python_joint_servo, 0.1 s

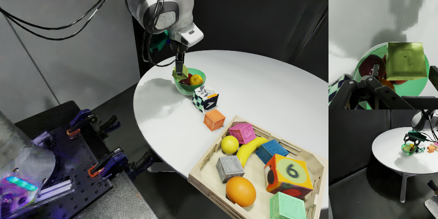R joints 4 29 2 -122 21 164 36, 631 67 123, 24 15 -96, 72 63 28, 75. Camera 149 -385 488, 47 56 -69, 76 -65 -1
arm.servo_j([0.074, 0.498, 0.032, -2.126, 0.371, 2.870, 0.630])
arm.gripper.move(0.075)

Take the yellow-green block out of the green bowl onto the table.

arm.servo_j([0.079, 0.527, 0.034, -2.108, 0.371, 2.884, 0.633])
